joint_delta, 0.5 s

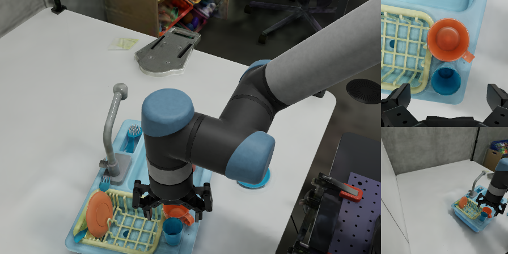R joints -177 -78 128 -140 -90 68, 435 154 194, 0 0 -100, -91 -41 0, 85. Camera 215 508 887, 31 -61 -73, -89 -46 0

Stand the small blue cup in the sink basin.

R502532506462500502471
